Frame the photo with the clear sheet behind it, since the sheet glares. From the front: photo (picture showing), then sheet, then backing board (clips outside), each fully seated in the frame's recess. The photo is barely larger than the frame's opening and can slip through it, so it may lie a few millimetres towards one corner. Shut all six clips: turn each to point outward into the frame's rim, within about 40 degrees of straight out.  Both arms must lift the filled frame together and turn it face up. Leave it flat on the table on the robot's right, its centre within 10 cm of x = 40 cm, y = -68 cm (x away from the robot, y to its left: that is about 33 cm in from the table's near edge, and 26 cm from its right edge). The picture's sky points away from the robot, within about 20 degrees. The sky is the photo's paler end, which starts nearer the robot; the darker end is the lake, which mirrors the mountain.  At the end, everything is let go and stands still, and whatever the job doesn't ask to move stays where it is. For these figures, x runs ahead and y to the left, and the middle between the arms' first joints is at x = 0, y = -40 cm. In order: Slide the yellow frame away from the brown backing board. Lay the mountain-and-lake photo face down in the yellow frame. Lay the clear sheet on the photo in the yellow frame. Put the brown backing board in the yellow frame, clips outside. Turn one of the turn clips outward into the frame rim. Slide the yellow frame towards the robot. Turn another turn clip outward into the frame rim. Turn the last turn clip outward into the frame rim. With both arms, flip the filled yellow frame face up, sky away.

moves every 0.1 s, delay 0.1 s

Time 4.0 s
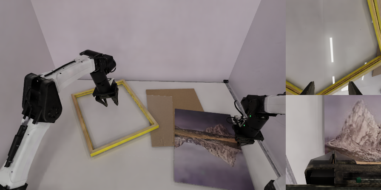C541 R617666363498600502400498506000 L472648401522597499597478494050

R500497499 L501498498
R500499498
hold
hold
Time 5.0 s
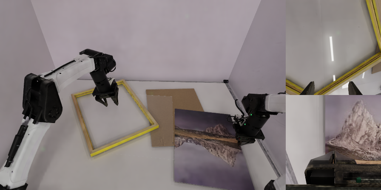C541 R617665362498600501400498505000 L473647400523597498597477493050

R500520498 L503544500
R500525496 L504548501
R500525495 L505547504502500498500
R500522496 L506545507504500497500
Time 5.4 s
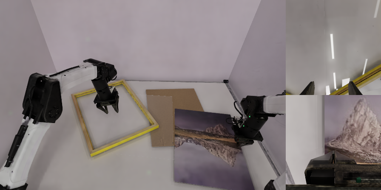C541 R617669363498600500400498505000 L472660399522597494597478494050

R500515497 L507538506504500498500
R500511496 L506533505503500498500
R499508495 L506523504
R499507494 L506517502
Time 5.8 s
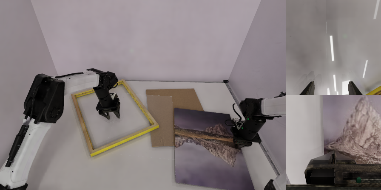C541 R617671363498600501400498505000 L473670400523597496597477493050

R499507493 L508511500
R499507492 L511509497
R499506493 L523508494
R499505494 L534506494
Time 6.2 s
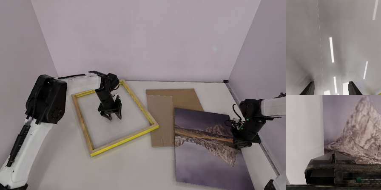C541 R617672363498600502400498505000 L475673400524597497597476491050

R499505494 L540503496
R499505494 L539504494
R499505494 L536504492498497501500
R499505494 L534504492498497501500
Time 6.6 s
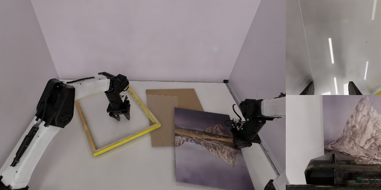C541 R617672363498600502400498505000 L487673400524597499596476489050

R499505494 L522504493498496501500
R499505494 L512504493497497501500
R499505494 L497499495497497501500
R499505494 L488493498498497501500
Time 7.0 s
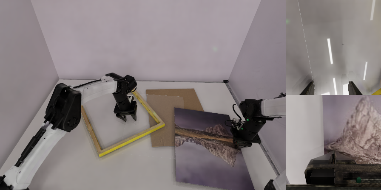C541 R617672363498600502400498505000 L494673399524597499596476489050

R499500494 L479481498497492503500
R499495494 L473469496497488505500
R499491494 L466459496497483507500
R499484495 L456455498499481508500
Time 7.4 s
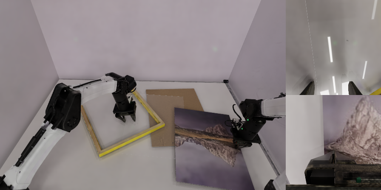C541 R617672363498600502400498505000 L492672397522597496597477493050

R500478496 L449455501501480508500
R500472498 L443461501501480508500
R500474503 L456471503501485506500
R501478506 L455480502501485506500
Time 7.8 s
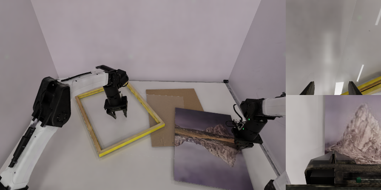C541 R617670361497600499400498505000 L480663396517598496598483508050

R501485505 L454486500501486507500
R500488504 L446487496501484508500
R501488506 L458482503504487505500
R501488506503500499500 L459482507506486505500
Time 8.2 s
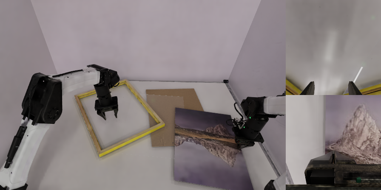C541 R617668360497600498400498505000 L467664394511599493598490519050

R501489507503500499500 L462485507506487505500
R501491505 L461490503505487506500
R500496502 L461491503504487506500
L467489505505488505500
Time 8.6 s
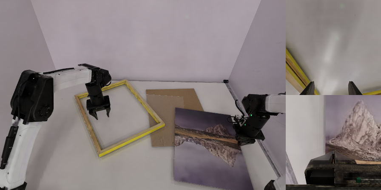C541 R617665362498600501400498505000 L459663394508600494596494527050

L473489505505488505500
L477490504505489505500
L479491503505489505500
L479491502504489505500
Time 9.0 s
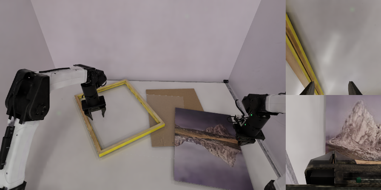C541 R617665362498600501400498505000 L453664394505600495594497534050

L479491503504489505500
L479490504504488505500
L479491503504489505500
L481490502504490505500
